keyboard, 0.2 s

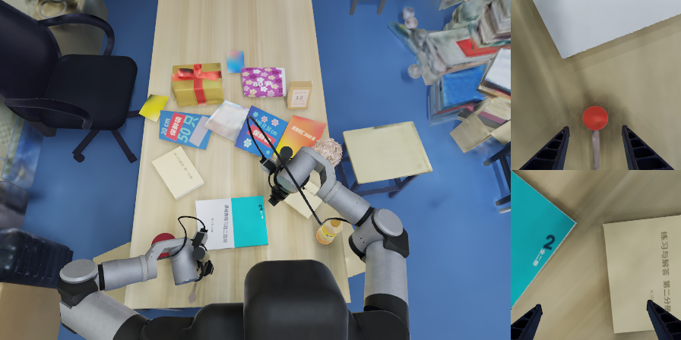R 89 1126 410, -15 98 15, 69 0 72, 89. L -206 1245 166, 3 99 10, 97 -1 -24, 46. Camera 1275, -1 92 40, 100 1 0

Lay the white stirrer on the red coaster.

R> x1 L> f4 x1
